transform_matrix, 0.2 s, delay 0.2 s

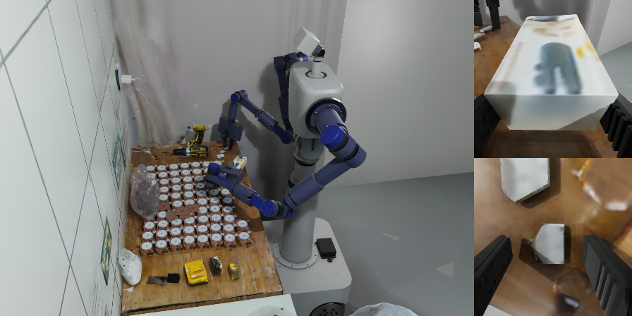R 348 -351 21, 17 13 -98, 60 -80 0, 42. L 334 -96 43, -46 -82 -35, -87 50 -1, 52. Camera 515 1619 1291, -9 -82 -56, -99 11 0
right matrix: 0.778 0.604 0.171 0.348 0.591 -0.797 0.127 -0.351 0.213 0.002 -0.977 0.021; gripper: 0.042
left matrix: -0.179 -0.869 -0.462 0.334 -0.296 0.495 -0.817 -0.096 0.938 -0.009 -0.346 0.043; gripper: 0.052

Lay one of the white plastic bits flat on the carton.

right matrix: 0.778 0.605 0.171 0.349 0.591 -0.796 0.127 -0.349 0.213 0.002 -0.977 0.015; gripper: 0.000
left gripper: 0.012
